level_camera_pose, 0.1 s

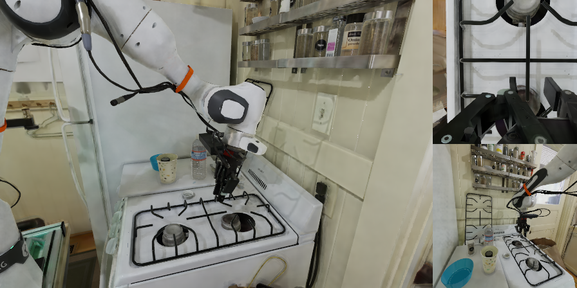R 17 384 605, -27 96 -11, -29 2 96, 35. Camera 508, 1 34 94, 100 -2 0
R504596401473596489471502596035

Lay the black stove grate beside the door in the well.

R494576395485599495471500596035
